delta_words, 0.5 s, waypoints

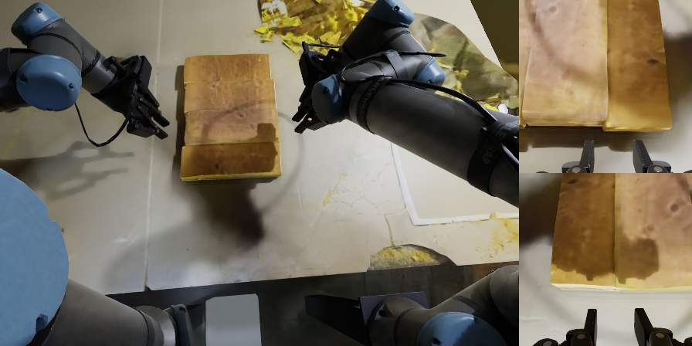R 123 636 382, -44 87 -22, -9 20 98, 35. L -221 636 360, 47 87 -14, 6 -19 -98, 36. Camera 744, 3 93 36, 100 -3 0

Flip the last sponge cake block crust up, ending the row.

R right 26 up 69 away 33 tipaway 11 cw 1 tipleft 8 open 52 L left 30 up 71 away 25 tipaway 12 ccw 1 tipright 6 open 51
